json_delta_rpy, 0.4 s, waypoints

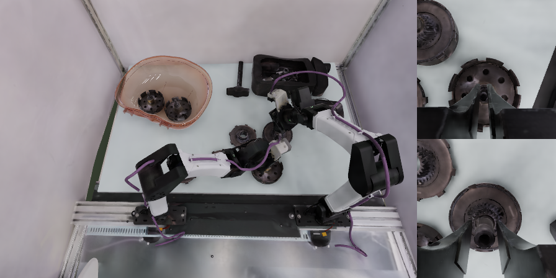R 352 -168 90, 44 39 -81, 65 -76 -1, 34. L 193 -123 93, 34 -76 -56, -91 -41 0, 9. Camera -156 64 950, 46 6 -88, 2 -100 -6

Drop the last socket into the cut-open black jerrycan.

{"right": {"position": {"x": 0.1, "y": -1.0, "z": -0.1}, "grip": 0.00}, "left": {"position": {"x": 0.4, "y": -0.7, "z": 4.3}, "rotation": {"roll": 1.5, "pitch": 0.3, "yaw": 0.0}, "grip": 0.00}}
